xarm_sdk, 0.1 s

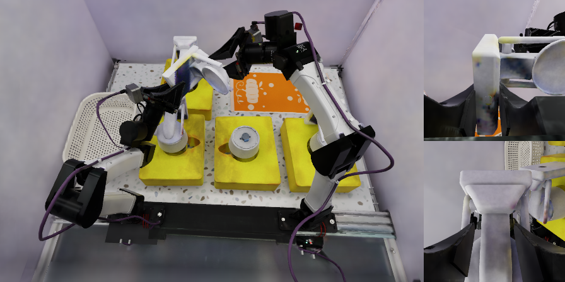R 365 30 383, 33 87 -38, -8 -37 -93, 53. L 330 146 336, 73 -42 54, -65 -67 35, 24. Camera -165 18 893, 47 3 -88, 4 -100 -1
right.set_servo_cartesian([364.5, 30.4, 383.2, -112.1, -2.8, -19.5])
right.set_gripper_position(520)
left.set_servo_cartesian([330.0, 146.1, 335.7, 32.6, -49.8, 109.9])
left.set_gripper_position(238)

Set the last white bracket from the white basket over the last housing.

right.set_servo_cartesian([364.6, 30.6, 380.1, -112.6, -2.0, -19.4])
right.set_gripper_position(521)
left.set_gripper_position(0)
